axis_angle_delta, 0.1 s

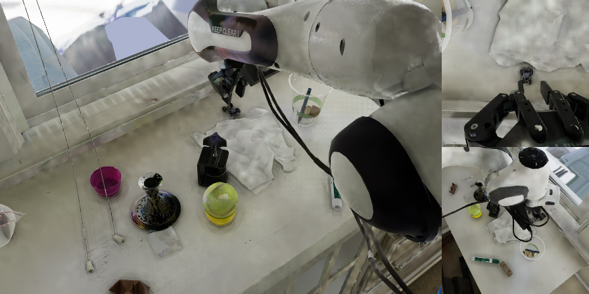R 689 33 64, 15 4 -99, -27 96 0, 34. Camera -6 360 744, 62 -26 -74, -39 -92 0

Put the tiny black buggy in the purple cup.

position: 1.2 0.4 1.0; rotation: 0.24 -0.86 0.44 3.4; gripper: 3.4
